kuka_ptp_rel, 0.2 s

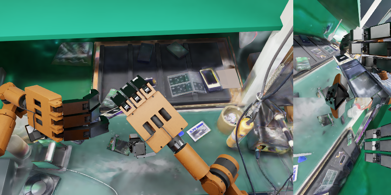R joints 111 -88 -125 -97 34 5 -34, 431 33 209, 23 7 -97, -95 21 -21, 85, tips -132 -41 141, -189 -137 129, -165 -167 127, -139 -192 114. L joints -136 -73 -65 38 -136 -127 -34, 444 171 239, 53 -55 -65, 13 -70 70, 35, tips -130 58 131, -157 125 115, -102 125 123, -78 148 112. Camera 66 14 938, 54 -3 -84, -6 -100 0

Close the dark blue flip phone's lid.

R: PTP_REL {A1 -3.28, A2 1.35, A3 -1.97, A4 0.24, A5 -1.25, A6 -5.10, A7 -0.35}
R: GRIP(83.8)
L: PTP_REL {A1 -0.04, A2 0.30, A3 -0.03, A4 0.18, A5 0.14, A6 -0.27, A7 0.51}
L: GRIP(33.9)
